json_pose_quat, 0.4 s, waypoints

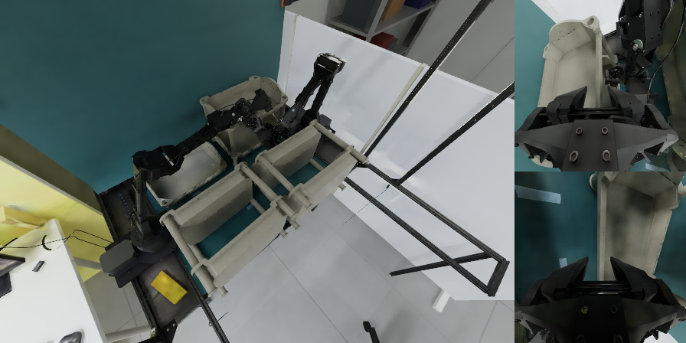R 85 -207 85, 45 24 -86, 89 0 46, 47. L 96 -166 278, 33 -70 -63, -88 1 -47, 48. Camera -451 275 867, 43 -36 -83, -63 -77 0
{"right": {"position": [0.085, -0.207, 0.085], "rotation": [0.086, 0.660, 0.704, 0.248], "gripper": 0.047}, "left": {"position": [0.096, -0.166, 0.278], "rotation": [0.101, 0.567, -0.703, 0.417], "gripper": 0.048}}

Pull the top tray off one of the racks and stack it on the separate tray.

{"right": {"position": [0.103, -0.198, 0.050], "rotation": [0.088, 0.664, 0.698, 0.252], "gripper": 0.046}, "left": {"position": [0.105, -0.197, 0.248], "rotation": [0.098, 0.569, -0.704, 0.413], "gripper": 0.047}}
